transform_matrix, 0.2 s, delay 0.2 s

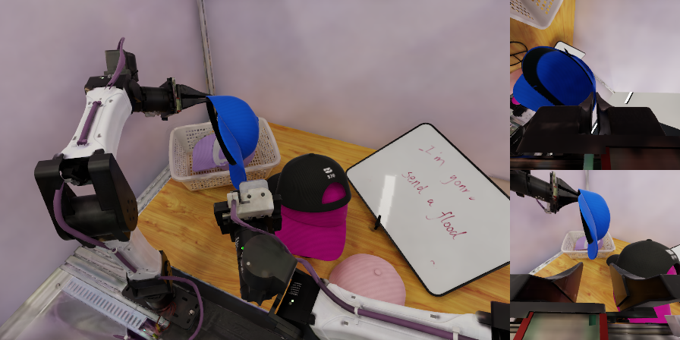R 181 149 288, 85 52 7, 52 -85 5, 56. L 366 346 361, 77 -54 -34, 58 35 74, 2. Camera -121 -4 732, 62 28 -73, 41 -91 -1
right matrix: -0.085 0.523 0.848 0.181 0.002 -0.851 0.525 0.149 0.996 0.046 0.071 0.288; gripper: 0.056
left matrix: 0.285 0.576 0.766 0.366 0.764 0.347 -0.545 0.346 -0.580 0.740 -0.341 0.361; gripper: 0.002

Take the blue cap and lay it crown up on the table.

right matrix: -0.086 0.532 0.842 0.208 0.033 -0.844 0.536 0.165 0.996 0.074 0.055 0.297; gripper: 0.055
left matrix: 0.284 0.576 0.766 0.366 0.763 0.347 -0.545 0.346 -0.580 0.740 -0.341 0.361; gripper: 0.000
